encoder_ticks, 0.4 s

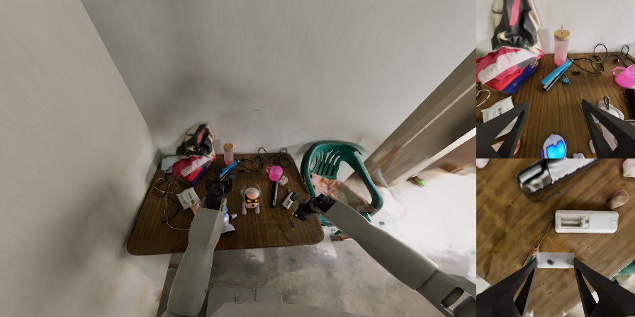R joints -10 -50 38 91 -16 -47 31, 499 -300 49, 22 23 -95, 74 -68 1, 62. L joints -4 4 -11 -107 12 43 -17, 604 149 220, 85 1 -53, 1 -100 0, 88. Torso joints -205. Base. Camera 158 58 865, 69 -1 -73, 0 -100 1
1932,1478,2485,3080,1870,1512,2403,62,2003,2092,1920,836,2182,2539,1857,88,-205,0,0,2048

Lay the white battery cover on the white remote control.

1932,1477,2485,3079,1870,1512,2403,56,2003,2092,1920,836,2182,2539,1857,90,-205,19,0,2048
